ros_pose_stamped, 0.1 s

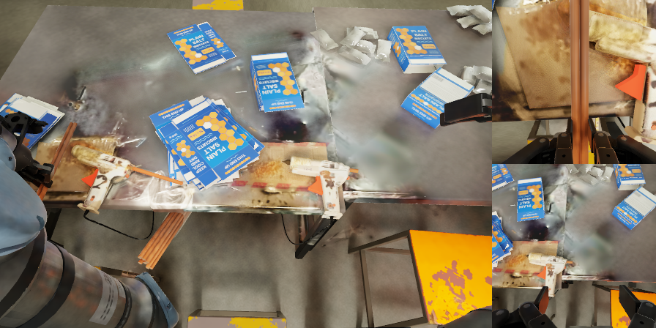R 371 -362 405, 45 0 -89, 0 -100 -1, 87. L 423 533 80, 0 1 -100, -7 -100 -1, 21. Camera 77 10 770, 50 -2 -86, -1 -100 1
right_pose: {position: {x: 0.3713, y: -0.3621, z: 0.4051}, orientation: {x: -0.972, y: 0.001, z: -0.233, w: 0.003}}
right_gripper: {position: 0.0872}
left_pose: {position: {x: 0.4234, y: 0.5330, z: 0.0795}, orientation: {x: -0.999, y: 0.037, z: 0.002, w: 0.007}}
left_gripper: {position: 0.0214}

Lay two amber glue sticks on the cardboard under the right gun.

left_pose: {position: {x: 0.4460, y: 0.5660, z: 0.0529}, orientation: {x: -1.000, y: 0.024, z: 0.003, w: -0.003}}
left_gripper: {position: 0.0000}
